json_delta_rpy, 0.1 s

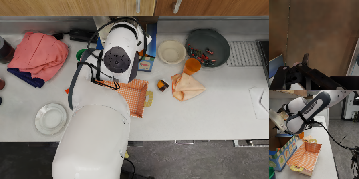R 891 153 313, 90 18 -39, 34 24 91, 88. Camera 416 -4 795, 29 9 -95, 30 -96 1

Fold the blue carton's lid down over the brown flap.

{"arm": {"position": {"x": -12.2, "y": -2.2, "z": -7.5}, "rotation": {"roll": -0.3, "pitch": 2.0, "yaw": 0.1}}}
